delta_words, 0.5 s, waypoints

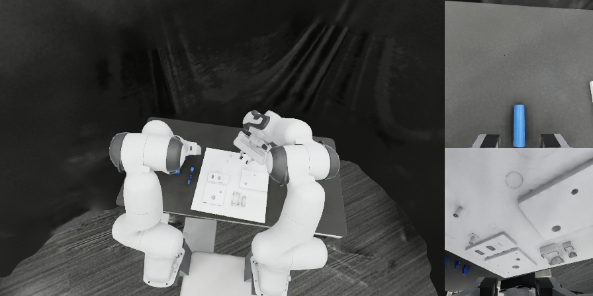R 138 1084 603, -49 69 -53, 74 0 -67, 30. L -192 1132 681, 2 91 40, 100 0 -5, 30. Camera 1215, 2 85 53, 100 -2 0

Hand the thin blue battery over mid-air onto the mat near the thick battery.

done
